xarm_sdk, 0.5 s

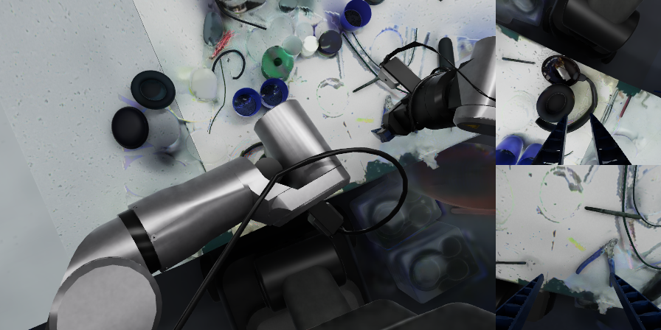R 315 -271 108, -1 3 -100, 32 -95 -3, 87. L 260 21 157, -27 1 -96, -46 87 14, 29. Camera 357 104 843, -4 -7 -100, -34 -94 7
right.set_servo_cartesian([314.9, -270.5, 108.2, -178.1, 0.0, 18.9])
right.set_gripper_position(736)
left.set_servo_cartesian([259.9, 20.9, 156.9, 171.6, -13.3, -150.1])
left.set_gripper_position(247)

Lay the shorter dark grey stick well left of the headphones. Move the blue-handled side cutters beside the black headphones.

right.set_servo_cartesian([313.0, -330.6, 37.4, -180.2, -0.1, -3.1])
right.set_gripper_position(740)
left.set_servo_cartesian([259.9, 21.0, 156.7, 171.5, -13.2, -150.1])
left.set_gripper_position(257)
